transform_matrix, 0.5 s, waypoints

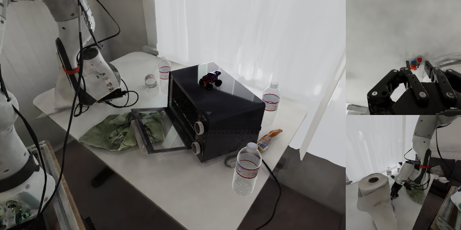R 390 392 22, 14 43 -89, -95 32 0, 37. Camera 155 -573 634, 42 66 -62, 81 -58 -6
matrix: -0.285 -0.948 0.142 0.390 -0.844 0.318 0.432 0.392 -0.454 0.003 -0.891 0.022; gripper: 0.037

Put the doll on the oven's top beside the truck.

matrix: -0.281 -0.949 0.145 0.394 -0.844 0.317 0.433 0.397 -0.457 -0.001 -0.890 0.015; gripper: 0.038
